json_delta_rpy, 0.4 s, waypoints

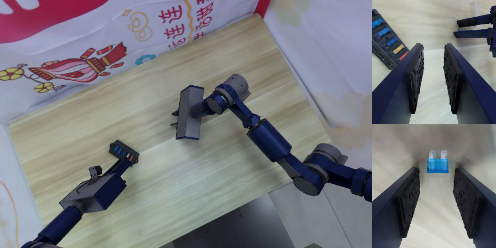R 518 12 16, 18 29 -94, -86 52 -1, 31. L 445 211 128, 36 -60 -71, -16 -79 59, 18. Camera 372 51 868, 14 -8 -99, -43 -90 1

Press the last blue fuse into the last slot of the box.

{"right": {"position": {"x": -0.7, "y": -0.5, "z": -0.9}, "rotation": {"roll": 0.0, "pitch": 0.0, "yaw": -0.5}, "grip": 0.14}, "left": {"position": {"x": 0.1, "y": 0.5, "z": -1.0}, "rotation": {"roll": 0.0, "pitch": -0.3, "yaw": -0.2}}}
